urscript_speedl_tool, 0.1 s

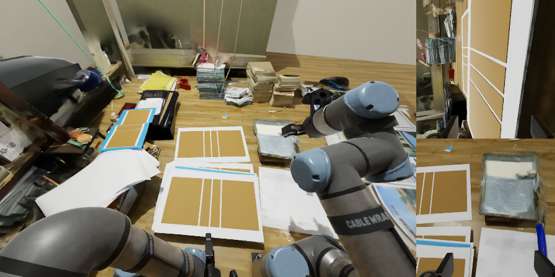R 326 458 439, 2 86 51, 100 0 -3, 88. L -3 798 170, -5 34 94, 2 94 -34, 78. Camera 894, -1 73 68, 100 1 0

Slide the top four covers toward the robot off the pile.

speedl(in_tool([0.000, 0.000, 0.000, 0.00, 0.00, 0.00]), a=5) # right
rq_move(0) # right
speedl(in_tool([0.003, 0.031, 0.045, 0.00, -0.05, -0.02]), a=5) # left
rq_move(82) # left
